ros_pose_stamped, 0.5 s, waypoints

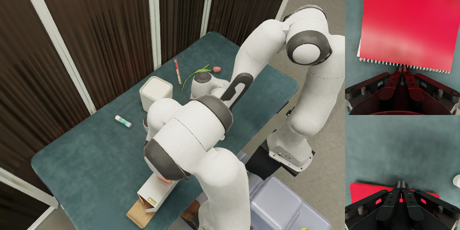R 376 -23 35, -4 3 -100, -96 -26 3, 1. L 372 169 23, -5 -23 -97, -97 -22 10, 1. Camera 1 499 1107, 39 -36 -85, -68 -74 0
right_pose: {position: {x: 0.3761, y: -0.0232, z: 0.0355}, orientation: {x: -0.794, y: 0.607, z: 0.027, w: 0.000}}
right_gripper: {position: 0.0012}
left_pose: {position: {x: 0.3718, y: 0.1694, z: 0.0231}, orientation: {x: 0.778, y: -0.617, z: 0.051, w: 0.107}}
left_gripper: {position: 0.0012}

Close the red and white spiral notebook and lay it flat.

right_pose: {position: {x: 0.3248, y: -0.0460, z: 0.0819}, orientation: {x: -0.797, y: 0.604, z: 0.013, w: 0.005}}
right_gripper: {position: 0.0453}
left_pose: {position: {x: 0.4319, y: 0.2026, z: 0.0743}, orientation: {x: 0.872, y: -0.485, z: 0.041, w: 0.058}}
left_gripper: {position: 0.0492}
